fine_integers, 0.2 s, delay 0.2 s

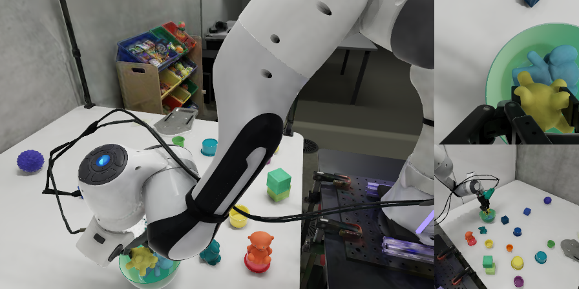R 617 228 103, 12 -25 -96, -87 -49 2, 44. Camera 349 561 659, 21 -81 -55, -97 -25 0
61681,22828,10321,25574,-14933,3485,4350

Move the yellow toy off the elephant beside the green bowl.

56815,25923,20878,26371,-17457,1311,298
